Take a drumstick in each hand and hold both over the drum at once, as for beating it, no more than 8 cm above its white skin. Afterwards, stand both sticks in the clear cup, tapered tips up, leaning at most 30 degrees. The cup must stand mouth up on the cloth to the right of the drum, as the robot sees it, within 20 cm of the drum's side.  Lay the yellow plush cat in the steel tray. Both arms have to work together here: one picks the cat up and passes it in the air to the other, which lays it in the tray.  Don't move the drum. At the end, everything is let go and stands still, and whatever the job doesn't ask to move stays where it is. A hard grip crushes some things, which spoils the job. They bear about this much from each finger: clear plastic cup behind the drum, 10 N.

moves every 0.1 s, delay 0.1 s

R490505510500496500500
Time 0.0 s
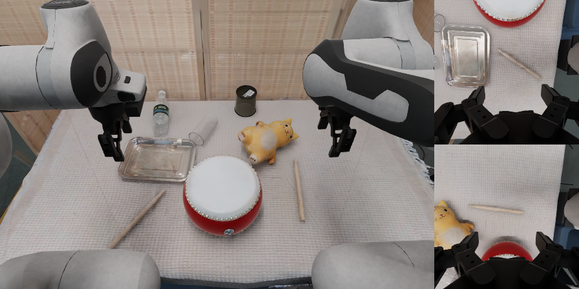C550 R567629360501600499504499400085e571544243 L443629359500600499501499400085e446544241

R479509520500492500500
R469514528499488501500
R472514525498490501500
R469517529497489502500
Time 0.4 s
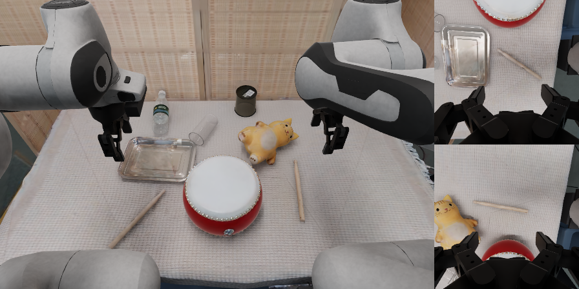C550 R562631365502600502511502401085e572543247 L443629359500600499501499400085e446544241

R468518532496488502500
R464518535497487502500
R470515529497489502500
R468516529497489502500
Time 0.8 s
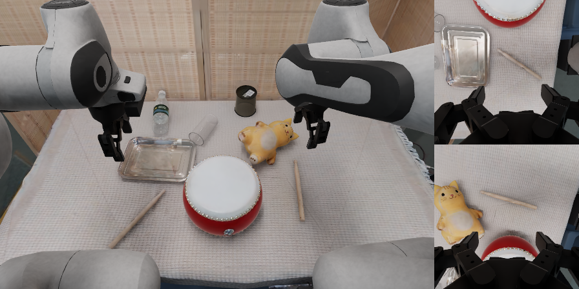C550 R554634373502600501521501402085e572539257 L443629359500600499501499400085e446544241

R467517531497488503500
R463518534497487503500
R470515527497489503500
R468517529497489502500
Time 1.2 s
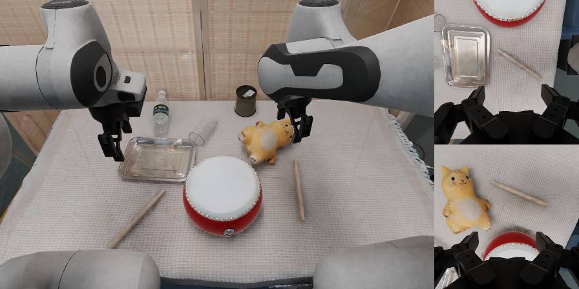C550 R545638380501600501532500405085e570537268 L443629359500600499501499400085e446544241

R467517531497488502500
R463518534497487503500
R469516528497489502500
R468517529497489502500
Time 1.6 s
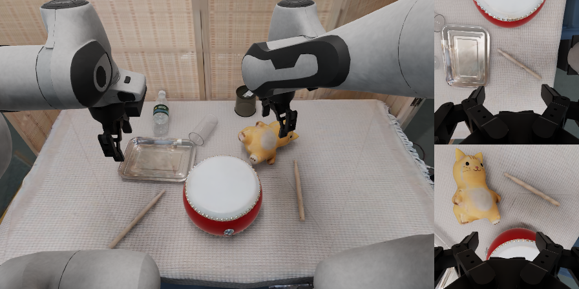C550 R537641387501600500542500409085e568536279 L443629359500600499501499400085e446544241

R467518531497488502500
R463519534498487503500
R470517528498489502500
R469518529497489502500
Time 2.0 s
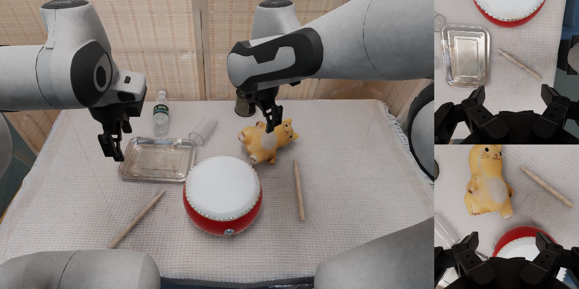C550 R528645395500600500551500414085e565537290 L443629359500600499501499400085e446544241

R468518531497488502500
R464519535498487502500
R470516529498489502500
R469518530498489501500
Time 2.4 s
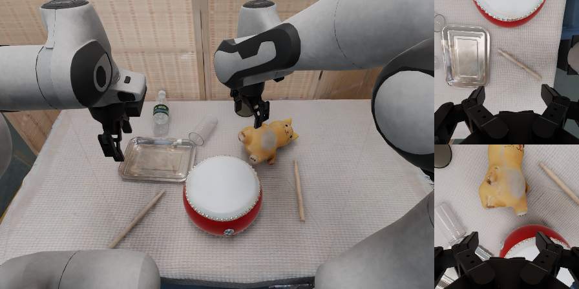C550 R520648402499600498560499420085e562539300 L443629359500600499501499400085e446544241

R468519532498488501500
R465519535499486501500
R472517529499489500500
R472518530499488499500
